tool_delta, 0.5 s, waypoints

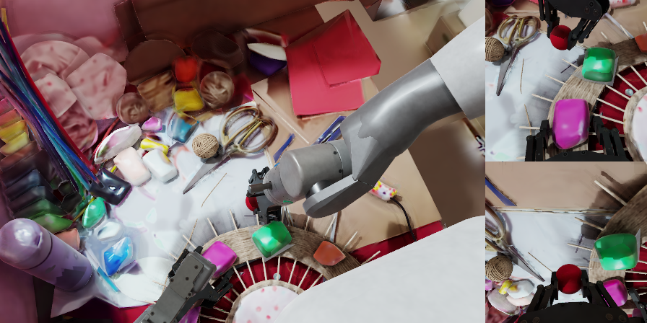R 24 763 247, -26 96 14, 25 21 -95, 27. L -52 800 146, 46 57 68, 80 6 -60, 59. Camera 832, 0 92 39, 100 0 0

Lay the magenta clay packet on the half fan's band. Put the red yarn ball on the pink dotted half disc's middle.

R488566487492493466480 L517499487500500500503
